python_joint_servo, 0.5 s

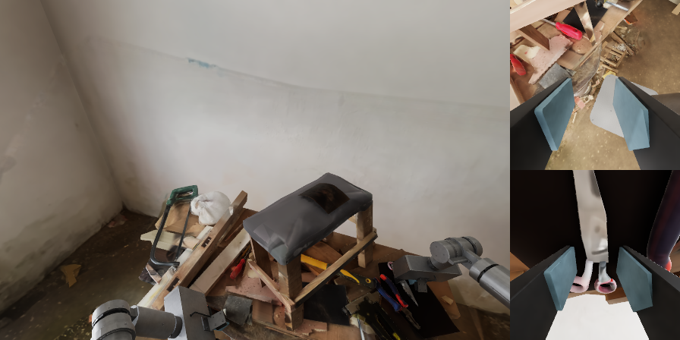R joints 136 -68 47 46 45 -62 14, 527 -504 36, 29 7 -95, 3 100 9, 41. L joints -87 -100 149 -123 1 94 11, 310 67 163, 22 -55 -80, -92 -38 1, 38. Torso joints 238. Base. Camera 64 2 793, 82 -1 -57, 0 -100 1
right.servo_j([2.381, -1.192, 0.826, 0.800, 0.780, -1.079, 0.239])
right.gripper.move(0.041)
left.servo_j([-1.516, -1.744, 2.608, -2.152, 0.023, 1.646, 0.187])
left.gripper.move(0.038)
torso.move(0.238)
base.move(0.000, 0.000, 0.000)

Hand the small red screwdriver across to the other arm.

right.servo_j([2.303, -1.041, 0.870, 1.221, 0.809, -1.306, 0.273])
right.gripper.move(0.042)
left.gripper.move(0.037)
base.move(0.000, 0.000, 0.003)
